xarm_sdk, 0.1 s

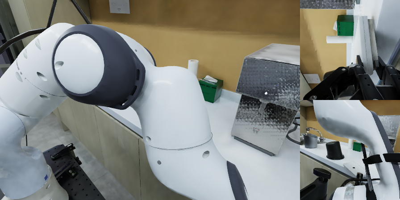R 418 -344 11, 88 47 0, 0 0 -100, 27. Camera 25 -468 520, 61 63 -48, 71 -70 0
arm.set_servo_cartesian([417.7, -344.5, 11.3, -90.2, 0.2, -61.9])
arm.set_gripper_position(258)

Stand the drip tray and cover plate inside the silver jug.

arm.set_servo_cartesian([417.8, -344.3, 14.8, -90.0, -0.3, -61.4])
arm.set_gripper_position(1)
